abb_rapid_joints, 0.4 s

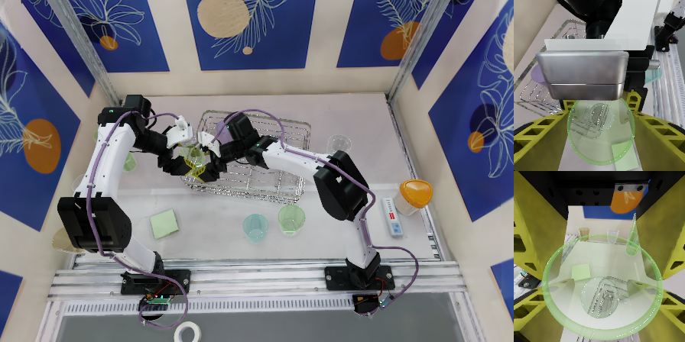R joints 46 119 91 -2 -49 -22, 296 180 196, -14 94 -32, 99 15 -1, 67. L joints -1 90 88 -79 44 77, 297 181 239, 11 -69 -72, -99 -16 1, 73. Camera -191 -7 950, 52 0 -85, -2 -100 -1
T_ROB_R: MoveAbsJ [45.9,118.8,91.4,-2.2,-49.0,-22.0], vmax, fine, tool0;
T_ROB_R: g_MoveTo 67.1;
T_ROB_L: MoveAbsJ [-0.9,90.1,88.3,-78.6,43.8,76.8], vmax, fine, tool0;
T_ROB_L: g_MoveTo 72.5;

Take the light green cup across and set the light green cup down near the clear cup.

T_ROB_R: g_MoveTo 26.1;
T_ROB_L: g_MoveTo 92.7;
